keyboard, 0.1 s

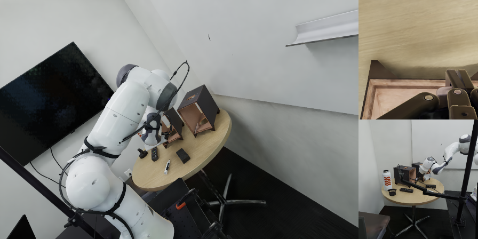R -426 512 1145, 3 85 52, -100 0 6, 4. Camera 579, -22 34 92, 84 54 0

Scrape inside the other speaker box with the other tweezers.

> a2 f1 w3 x3
